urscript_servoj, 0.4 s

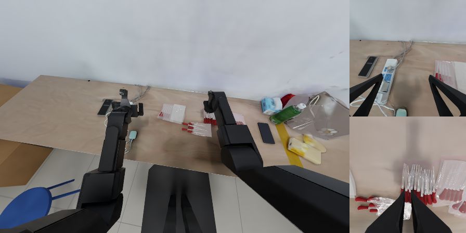R joints -24 2 3 -64 -2 -2 85, 591 -203 62, 7 -1 -100, 0 -100 1, 12. L joints -2 -10 2 105 2 0 -47, 552 274 197, 84 9 -54, 3 -99 -13, 99. Torso joints 16. Base. Camera 219 25 643, 50 1 -87, 1 -100 -1
servoj([-0.4261, 0.0283, 0.0476, -1.1221, -0.0357, -0.0264, 1.4768]) # right
rq_move(224) # right
servoj([-0.0282, -0.1677, 0.0396, 1.8410, 0.0395, 0.0042, -0.8211]) # left
rq_move(3) # left
set_torso([0.016])
set_base([0.000, 0.000, 0.0000])

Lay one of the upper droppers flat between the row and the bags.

servoj([-0.4369, 0.0194, 0.0674, -1.0620, -0.0445, -0.0427, 1.4602]) # right
rq_move(225) # right
set_base([0.000, 0.000, 0.0004])
